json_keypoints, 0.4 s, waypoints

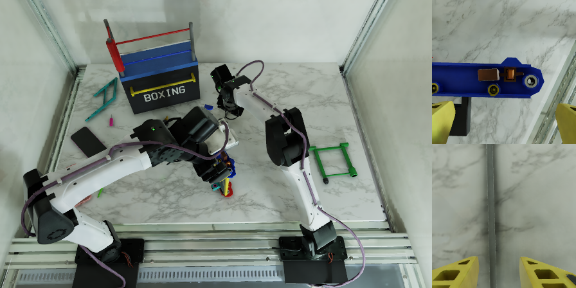R 512 -77 41, 42 -6 -91, -41 -90 -13, 31. L 195 -15 234, 24 -49 -83, -90 -44 0, 80. Camera -170 -5 946, 50 -1 -87, -1 -100 1
{"right": {"points": [462.1, -69.7, 149.5, 522.8, -54.3, 44.1, 502.0, -100.0, 37.6]}, "left": {"points": [165.7, 44.3, 334.2, 150.0, -36.8, 234.0, 239.5, 6.7, 234.1]}}

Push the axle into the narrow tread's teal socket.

{"right": {"points": [476.5, -72.0, 134.5, 539.4, -52.4, 31.2, 519.7, -97.7, 22.7]}, "left": {"points": [165.7, 44.3, 334.1, 149.6, -37.1, 233.9, 239.9, 6.9, 234.0]}}
